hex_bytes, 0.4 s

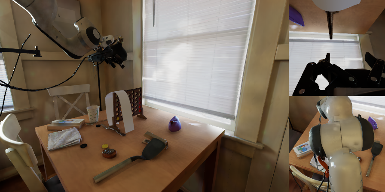R -168 34 971, 47 71 53, -75 0 66, 88. Camera 429, 0 23 97, 100 0 0

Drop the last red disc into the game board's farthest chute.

7FD801803800800800011
